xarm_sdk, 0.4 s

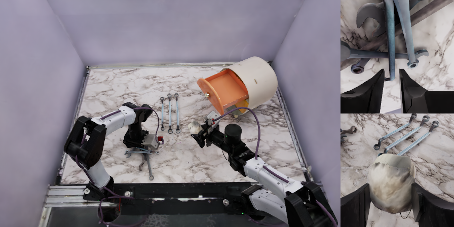R 267 -77 141, 61 75 -24, 78 -63 0, 55. L 224 233 31, -20 4 -98, -96 19 20, 24. Camera -150 -16 954, 52 7 -85, 9 -100 -3
right.set_servo_cartesian([266.6, -77.4, 141.0, 179.2, -75.8, 51.7])
right.set_gripper_position(513)
left.set_servo_cartesian([224.5, 232.6, 31.1, 168.3, 0.2, -101.4])
left.set_gripper_position(226)

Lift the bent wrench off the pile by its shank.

right.set_servo_cartesian([266.6, -77.4, 141.0, 178.6, -75.9, 52.2])
right.set_gripper_position(461)
left.set_gripper_position(0)
